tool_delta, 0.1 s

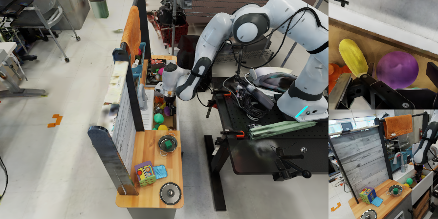R 48 947 788, 3 100 0, 32 -1 -95, 85. Camera 895, 1 77 64, 100 -1 0

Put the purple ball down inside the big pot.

R493497510501497501500
